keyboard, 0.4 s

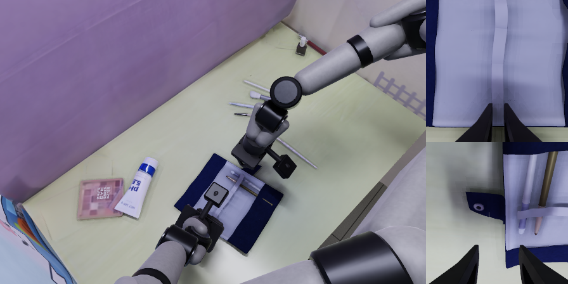R 89 823 434, -11 99 9, -60 1 -80, 35. L -8 865 279, 28 86 42, 83 0 -56, 10. Camera 889, 0 86 51, 100 0 0

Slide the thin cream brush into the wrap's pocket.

R> d39 r1 w35 i1 e3 j1 z2 L> x10
